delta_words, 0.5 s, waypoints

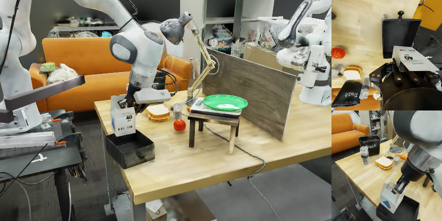R -140 438 997, -29 94 19, -81 -14 -57, 12. Camera 576, 0 38 93, 100 0 0

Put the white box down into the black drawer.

R left 4 up 2 near 1 tipnear 1 ccw 2 tipright 1 close 1
